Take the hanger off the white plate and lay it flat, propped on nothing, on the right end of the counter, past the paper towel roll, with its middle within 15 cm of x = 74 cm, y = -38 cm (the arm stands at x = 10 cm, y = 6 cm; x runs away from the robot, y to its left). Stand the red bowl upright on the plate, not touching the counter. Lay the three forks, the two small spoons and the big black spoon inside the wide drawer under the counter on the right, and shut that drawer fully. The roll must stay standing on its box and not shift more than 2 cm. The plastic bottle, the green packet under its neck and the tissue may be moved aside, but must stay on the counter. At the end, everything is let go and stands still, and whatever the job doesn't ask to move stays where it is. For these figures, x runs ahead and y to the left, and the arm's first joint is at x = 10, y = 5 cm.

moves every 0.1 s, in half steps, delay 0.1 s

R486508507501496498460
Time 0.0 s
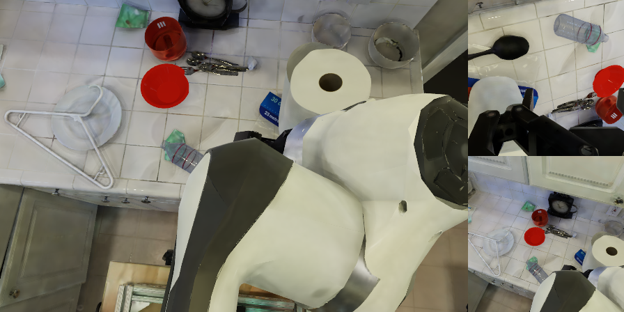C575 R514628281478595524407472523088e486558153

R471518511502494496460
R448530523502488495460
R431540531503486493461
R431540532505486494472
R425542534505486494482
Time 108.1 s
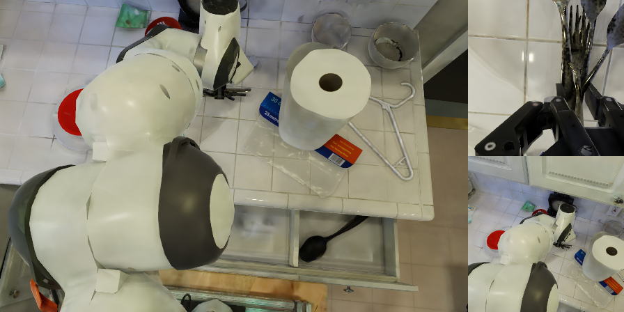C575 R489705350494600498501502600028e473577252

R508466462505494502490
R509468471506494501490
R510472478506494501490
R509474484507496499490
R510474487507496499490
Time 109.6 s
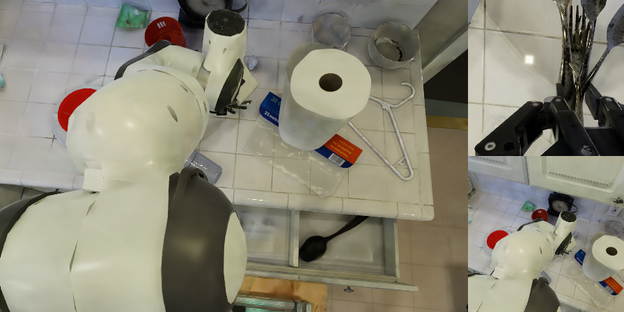C575 R490700339492600500496500600028e475568244

R502492501
R500498500
hold
R500504500
R502504501
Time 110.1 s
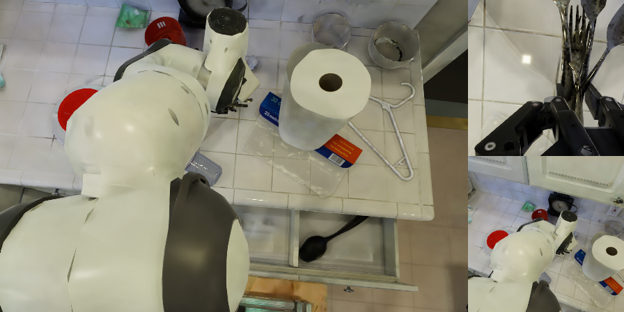C575 R490699339492600501496499600028e476566242

R501502503
R501502503
R501502503
R501502503
R501502503
R501502503
R501502503
R501502503
R501502503
R501502503
R501502503
R501502503
R501502503
R504496477500498500490
R504490451499496502490
R506484424498494504490
R506476400499492506490
R502466387499492506490
R496466406501494507490
R495466404501496507490
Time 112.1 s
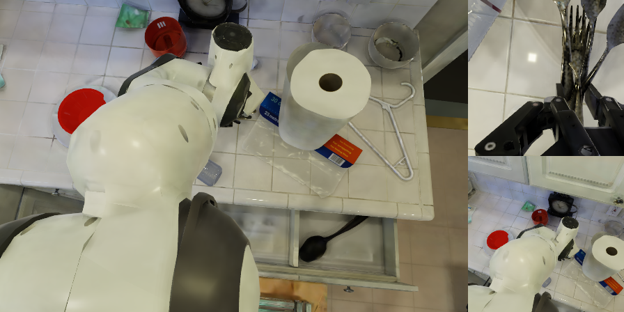C575 R493699327491600499493501600028e478562236

R498468398499496506490
R502468389499496506490
R499472405499498506490
R500470403499500506490
R503470401498502505490
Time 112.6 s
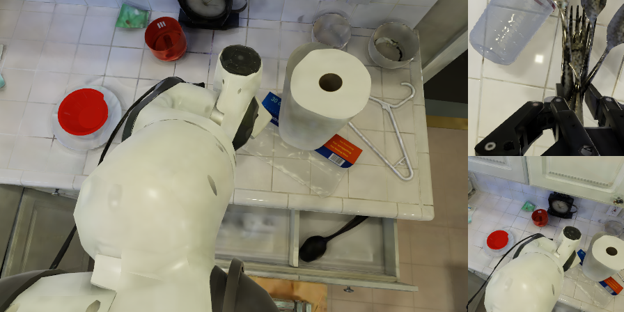C575 R495695312490599496490503599028e484555225

R506470393496504505490
R502472409498504505490
R502472407496506505490
R508472403494508504490
R514472395492510503490
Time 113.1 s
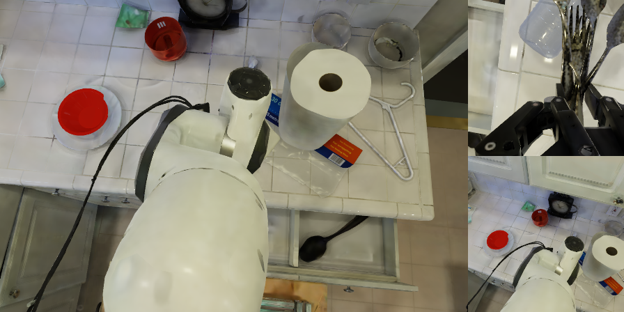C575 R499693298491599493490506599028e490551213

R512474409494510504490
R519476408493510506490
R525480406492510503490
R534484399490510502490
R527484416493510501490
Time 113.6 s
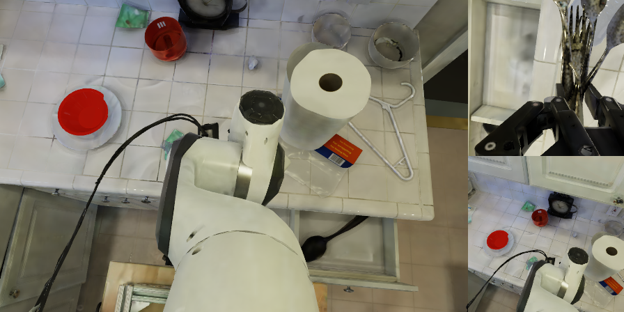C575 R505691283492599489494511599028e496549202

R532490420493510501490
R538494421493510501490
R549500415493508501490
R539498428493508501490
R544504432495506502490
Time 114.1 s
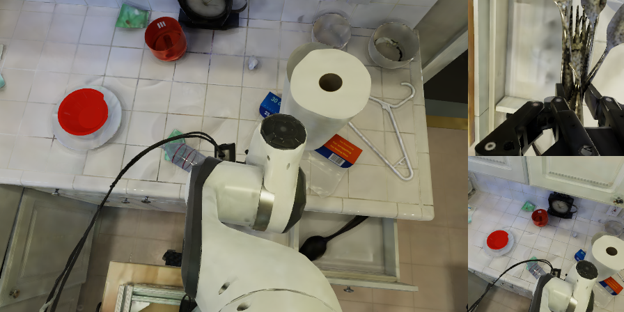C575 R513692272492599486498514599028e499549194

R549508434495504502490
R562514431496504500490
R550512441
R554518448
R560524455
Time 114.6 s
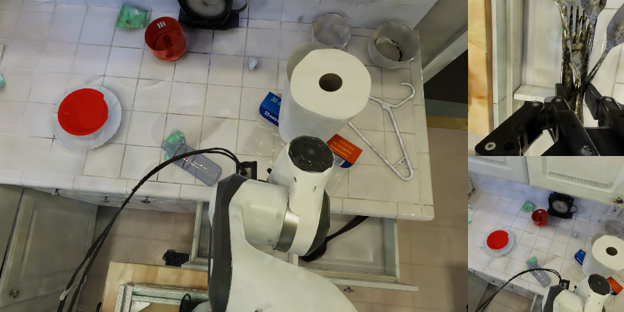C575 R524695262493598483501518598028e500549191

R571532455
R559530461500500500490
R564534461
R569538463
R580542464
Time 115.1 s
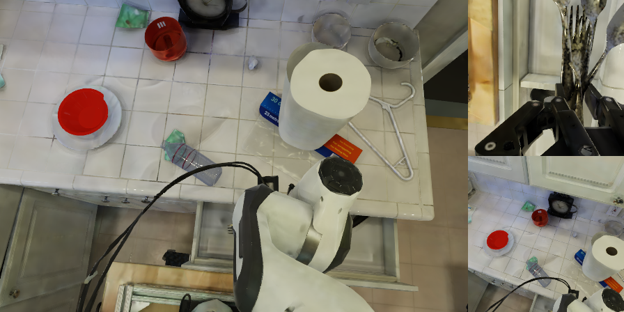C575 R536700255493598484502517599028e501550195

R569534469
R572536471496500498490
R576538473
R582542469
R571538473
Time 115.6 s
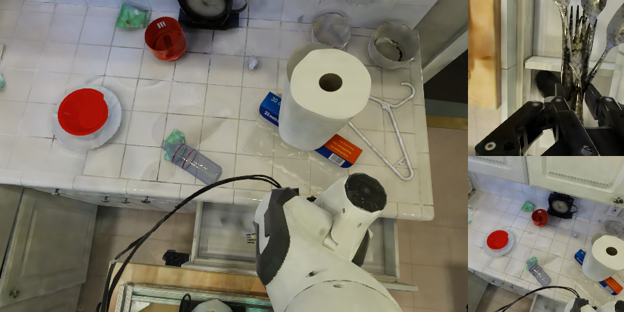C575 R549706250493598484501516599028e502551207

R575540470
R577542469
R585544468
R569538474
R568542476
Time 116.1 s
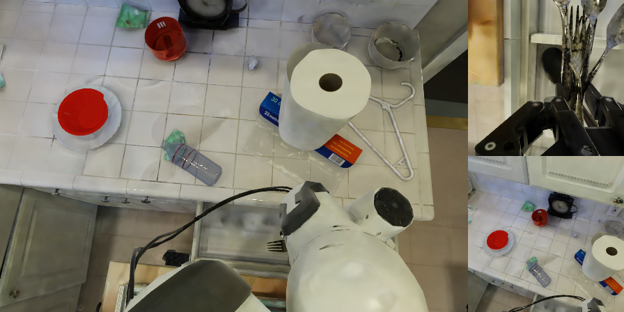C575 R563712244494598483502517598028e505556221

R568548480500500500490
R577554480502502501490
R560544483
R561550486505502504490
R562554493507502508490
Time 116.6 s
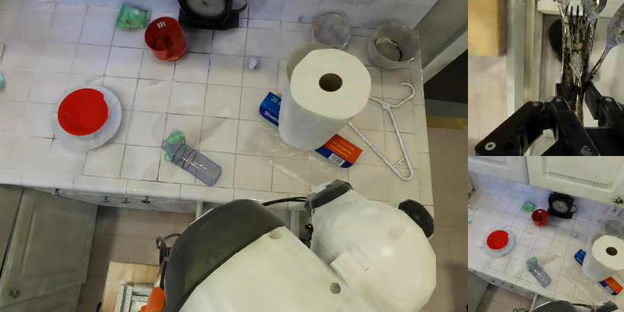C575 R575719239494598483502517598028e512563230

R568560495511502509490
R573568498515502511490
R573576504518502514490
R564576509519502517490
R554582516520504520490
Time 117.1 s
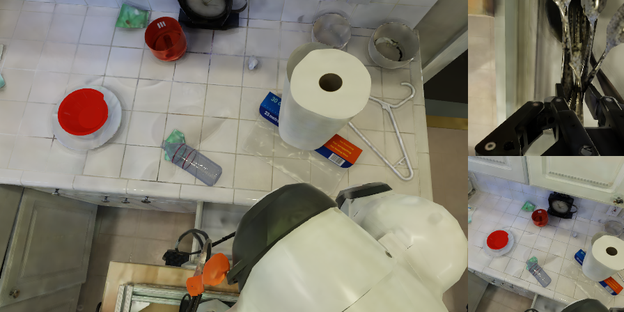C575 R587728238491599489502511599028e524571234

R548586524521504521490
R534574526520504518490
R523576526518502514490
R514574524514502513490
R504556521511502509490
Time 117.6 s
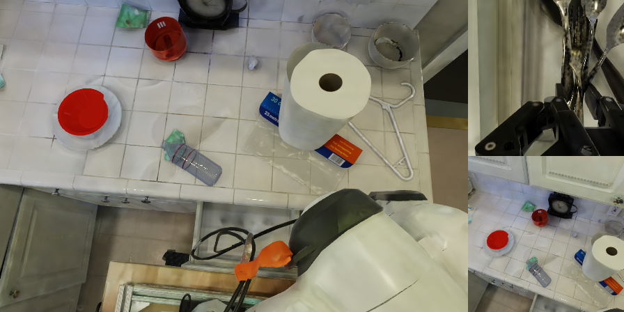C575 R595743239482598498502502600028e538584235

R498554519509502509490
R496548518508502506490
R497544516506504505490
R498532514507504503490
R500528511507504503490
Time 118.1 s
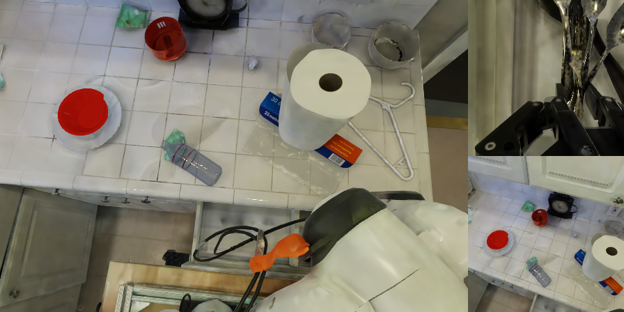C575 R595752240480598499502502600028e543592236

R500524511508504501490
R500524509508504501490
R499524508506504501490
R499524508506502501490
R498524510506502501490
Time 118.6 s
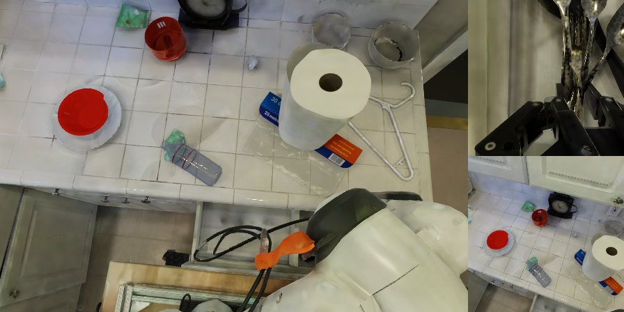C575 R595756240479598499502501600028e545595236

R500520511506504501490
R500514509506504501490
R500508509506504501490
R499504508506504501490
R499502508506504501490
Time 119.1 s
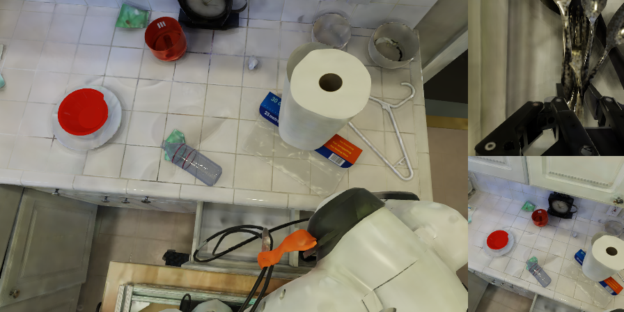C575 R595758240479598499502501600028e546597237

R498502510506504501490
R499502506506502501490
R498500504
hold
hold
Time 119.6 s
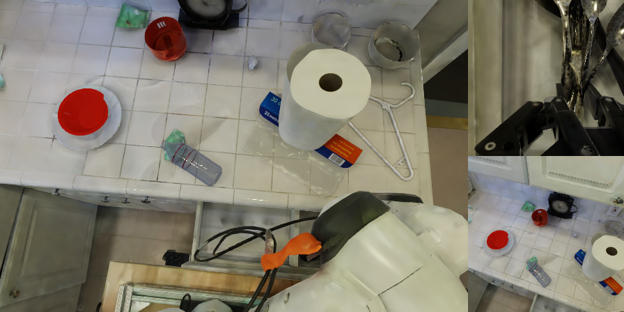C575 R595758241479598502503498600028e547597236

hold
R498498504
hold
hold
hold
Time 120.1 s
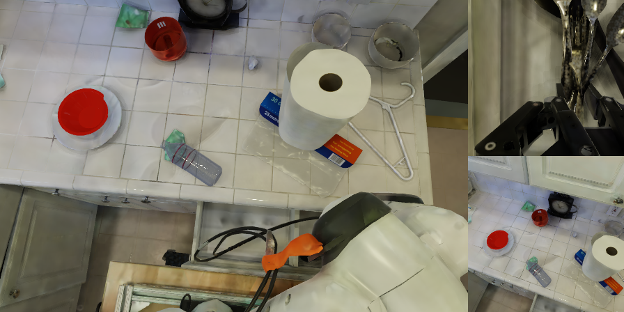C575 R595758241479598503503498600028e547597235

hold
R498496499498500499524
R498496499498500499524
R498498499498500499524
R498498499498500499516
R497498497497500501506
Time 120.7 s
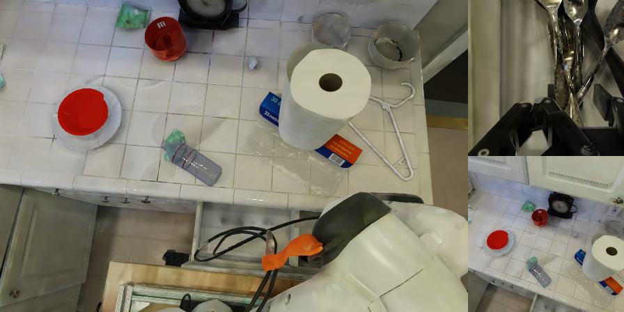C575 R596758242479598503503498600052e547597235

R497500497
R498500495
R498500495
R498500495
R496500494
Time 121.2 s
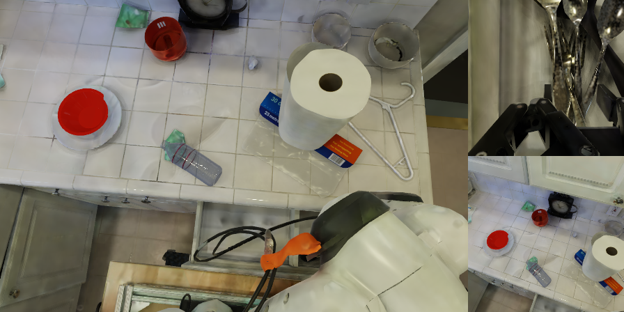C575 R596758242480598502502498600052e547597236

R497500497
hold
R497478501
R497456501
R493424497503494499500
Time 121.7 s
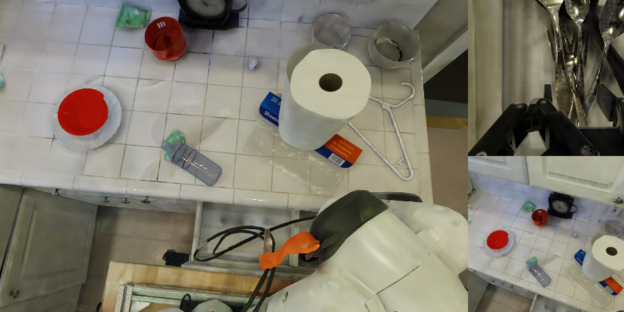C575 R596757241480598501503499600052e546596236

R487398494503488497500
R475382487505472494500
R463376479509458491500
R455380473508450486500
R456386467507448484500
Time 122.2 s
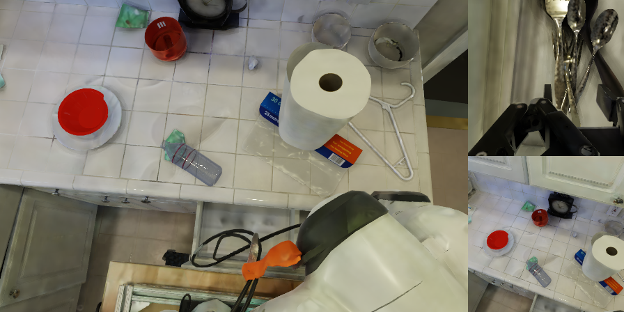C575 R594740239483599501489497599052e538582232

R461404469507454485500
R468420474506460487500
R481446483505472489500
R492468488501480492500
R501484492501486494500
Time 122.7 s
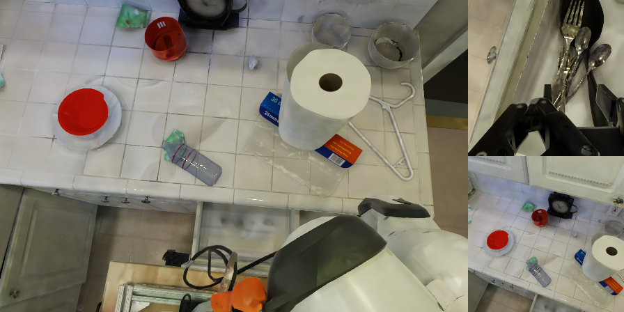C575 R588727236488599501471495595052e529569226

R507492494499490493500
R511496496501492494500
R512496497501492494500
R510496498500494496500
R507496499
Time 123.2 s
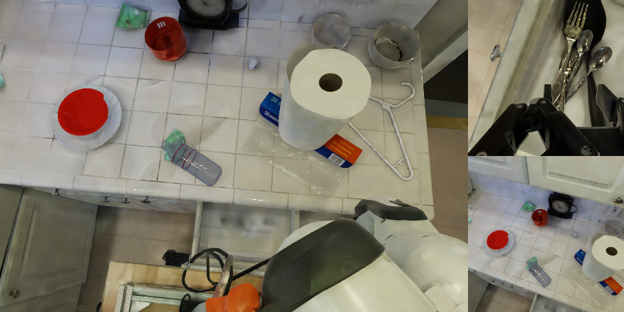C575 R588726235490600501466496594052e528568225

R504498500
hold
hold
hold
hold
R495498482500492500478
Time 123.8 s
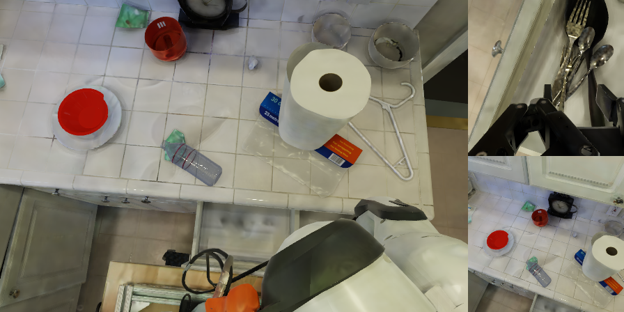C575 R588726235491600501465496594052e528568225

R491498467501486498478
R485496441502474496482
R481494421504466495492
R481492430503470497500
R479490429504468495500
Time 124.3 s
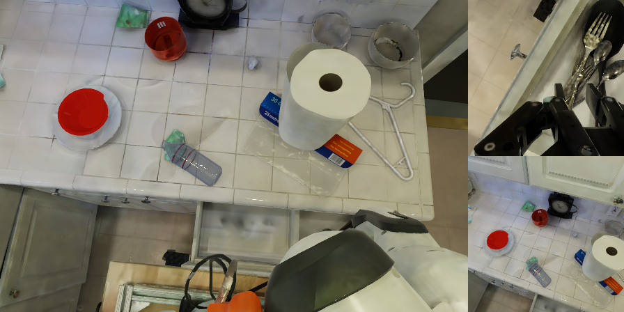C575 R586726224493600499451497587029e528566221

R478488431504464495500
R479490440504466495500
R478494433504464495500
R478498427504458495500
R482500442504466495500
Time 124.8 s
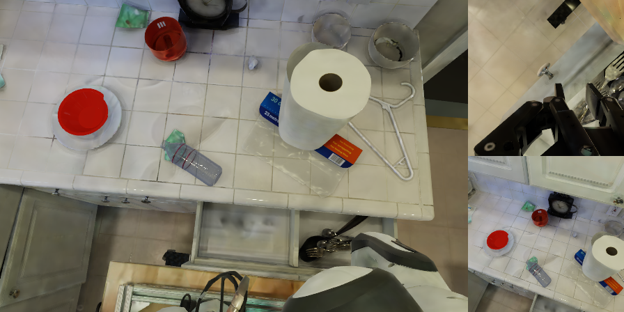C575 R583725210496600499432498573029e529564213

R489520460503466497500
R496542479505464498500
R503564499505462498500
R508584506505464498500
R511588516504470500500
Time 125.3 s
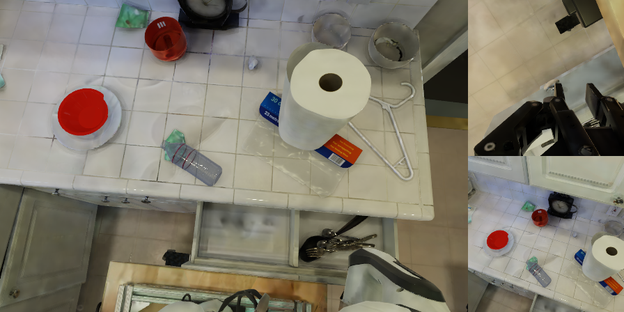C575 R581728204498600500417499556029e532565208

R516586527504474502500
R518568534505482502500
R518548539505488502500
R516532538506492501500
R514522537506494501500
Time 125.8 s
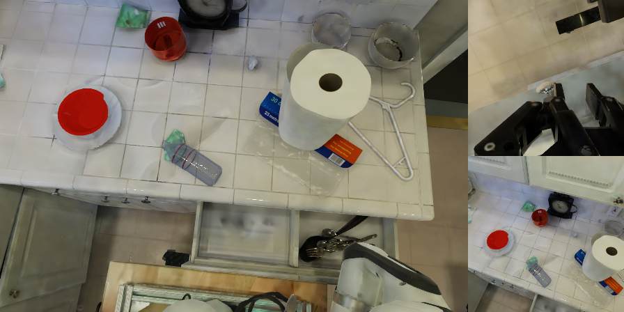C575 R581738208497600501409497541029e542572207

R512518541508496501500
R511518544509496504500
R508520569516496507500
R507522597526496511500e530524472
R507522597525498513500
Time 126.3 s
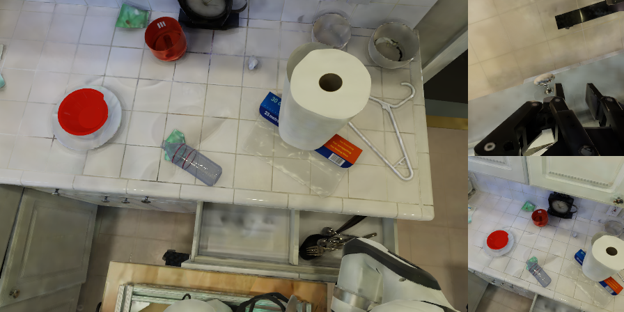C575 R582739212497600504407496537029e543573206

R504524609528496515500
R500526616530496516500
R499526605527496514500
R498526613531496514500
R497526619534494513500
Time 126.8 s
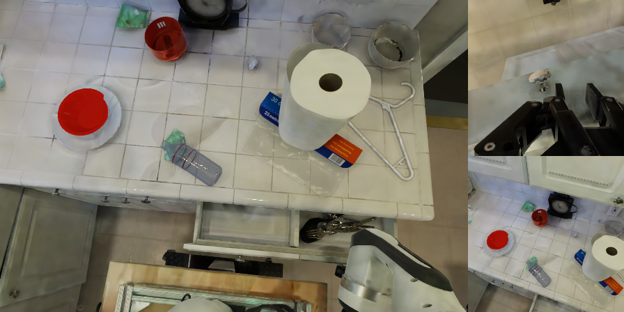C575 R582740225492598516406488531029e545575202

R497524608532496512500
R499524616537494510500e551556440
R500524623543492506500e555568426
R500520612539492506500
R502522617543492502500
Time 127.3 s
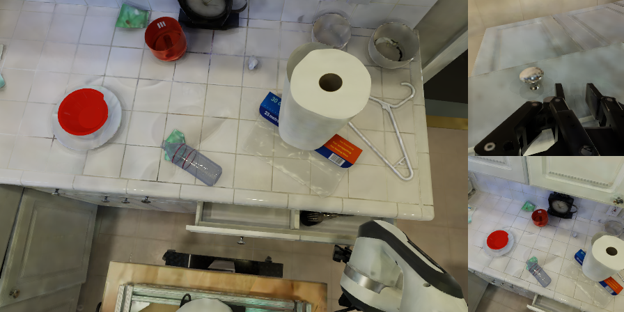C575 R581742241488594532404480520029e551581194

R504520622544490500500e554592419
R505518605538494499500
R508516604530498501500
R509514596524500500500
R511510588520500500500
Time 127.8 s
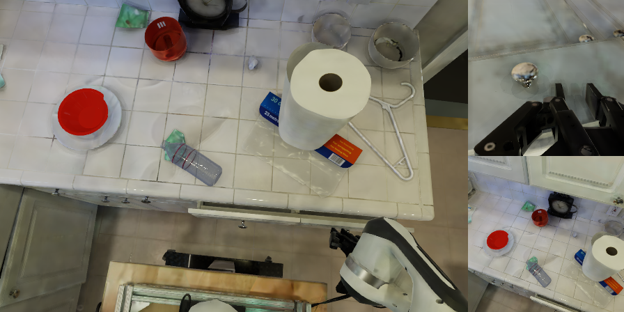C575 R581744254486588546403480510029e557589185

R511506584517502501500
R512504576514504502500
R511504568512504503500
R510504557510504502500
R510504555508504501500
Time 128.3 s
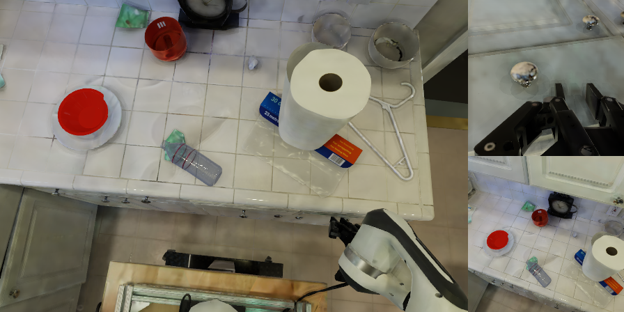C575 R581744262486586550402480508029e559593184

R509504554507504503500
R510504557505504502500
R509504559505504502500
R511504560505506502500
R509504552506506505500
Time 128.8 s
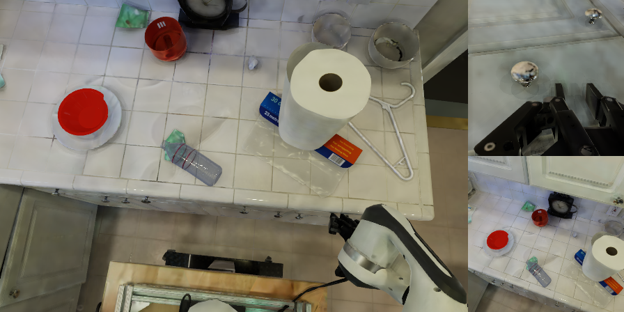C575 R582744265487586550402481506029e559594186

R508504545506508505500
R508502545506508505500
R508502545506508505500
R508502545506508505500
R508502545506508505500
R508502545506506505500
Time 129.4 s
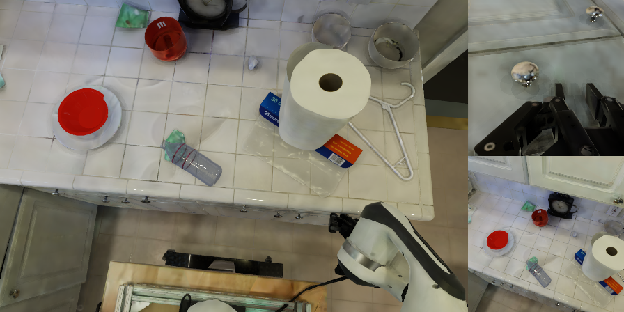C575 R582744265487586550402481507029e559594186

R508502545506504505500
R508502545507504503500
R506492520507504503530
R503482497507504503530
R496454461499504502527
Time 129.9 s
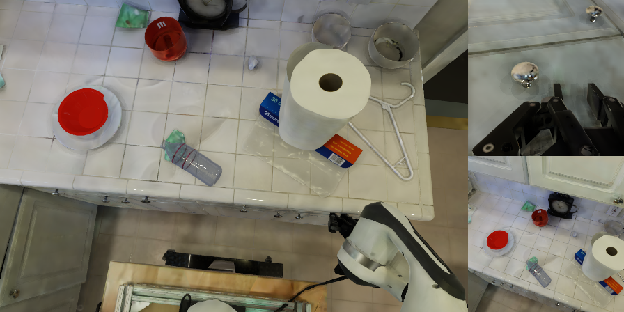C575 R582744265487586550402481508043e558592186

R488428424491504500517
R475400410475502497507
R460378408463502494500
R456380423459502495500
R457390435459502495500
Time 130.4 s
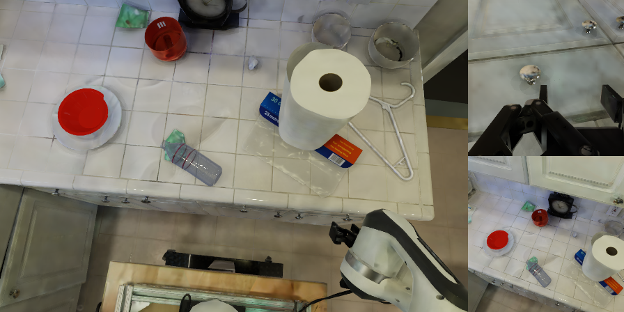C575 R581732254491591540402486511060e549579189

R466420454470502498500
R475448467482504501500
R482474472490504502500
R487492475496504505500
R489500480497504507500
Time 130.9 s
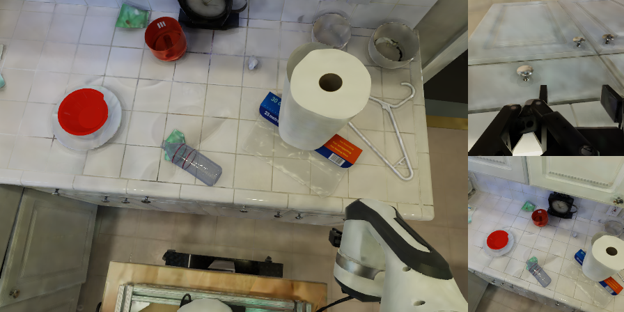C575 R578722250495596529401491512060e535565199

R491500485499504506500
R495498491
R496496498
R497494501
R499496502
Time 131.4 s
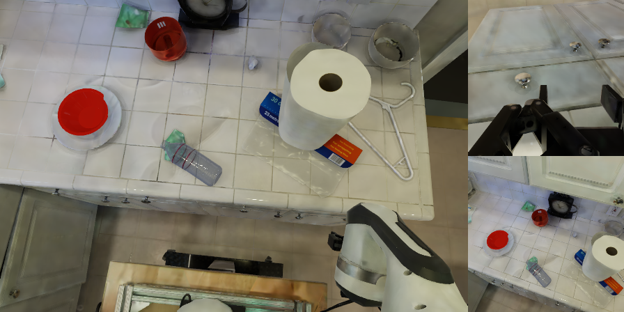C575 R577722248493596529402488514060e535564199

hold
hold
hold
hold
hold
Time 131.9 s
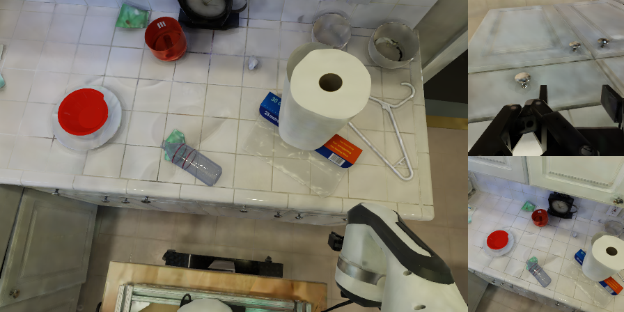C575 R577722248493596529402488514060e534564199

hold
hold
hold
hold
hold
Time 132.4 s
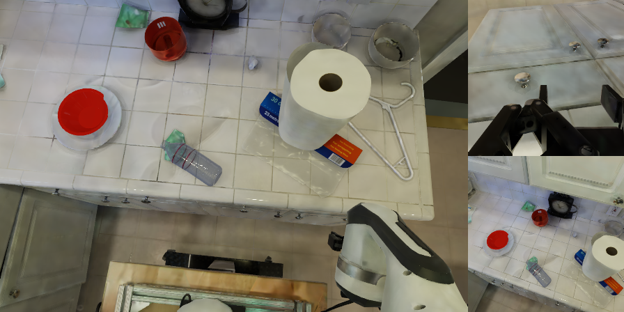C575 R577722248493596529402488514060e534564199

hold
hold
hold
hold
